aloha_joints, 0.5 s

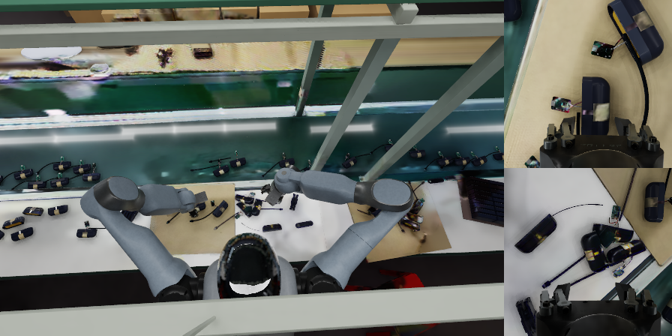R joints -121 -46 82 118 16 -11 -52, 399 -109 148, 13 16 -98, 61 77 21, 65. L joints 113 58 -41 -116 -86 27 -3, 399 275 26, 19 7 -98, -92 -33 -20, 59. Camera -12 0 1296, 45 -3 -89, -5 -100 1
[1.973, 1.018, -0.714, -2.027, -1.505, 0.469, -0.060, 0.57, -2.103, -0.798, 1.423, 2.057, 0.279, -0.192, -0.904, 0.63]

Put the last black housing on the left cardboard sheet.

[1.912, 1.025, -0.698, -2.048, -1.510, 0.473, -0.030, 0.64, -2.103, -0.798, 1.423, 2.057, 0.279, -0.192, -0.904, 0.64]
